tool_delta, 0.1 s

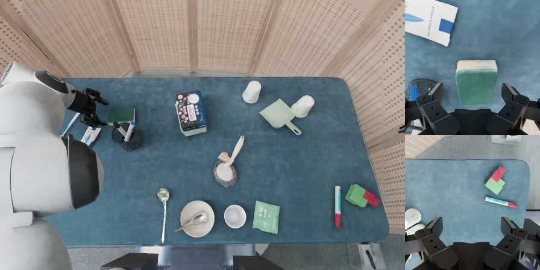R 551 544 177, 0 100 -1, 2 -1 -100, 85. L -385 794 399, 47 88 6, -12 0 99, 85. Camera 856, 1 93 36, 100 -1 0

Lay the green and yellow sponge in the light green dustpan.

R500500500500500500499 L506507534501501502499
